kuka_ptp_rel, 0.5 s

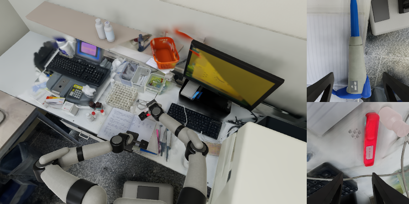R joints -63 11 -71 -66 -34 15 -67, 578 -27 75, 28 -13 -95, 78 61 14, 40. L joints -53 59 -72 -133 -13 50 -65, 335 103 86, -2 -9 -100, -97 24 0, 68. Camera 68 -35 1128, 48 3 -88, 8 -100 1

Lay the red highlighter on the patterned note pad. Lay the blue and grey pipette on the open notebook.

R: PTP_REL {A1 0.58, A2 -2.05, A3 1.00, A4 3.16, A5 -1.38, A6 -1.69, A7 0.12}
R: GRIP(39.7)
L: PTP_REL {A1 -0.98, A2 -0.94, A3 -0.59, A4 0.88, A5 2.48, A6 1.20, A7 1.90}
L: GRIP(62.6)
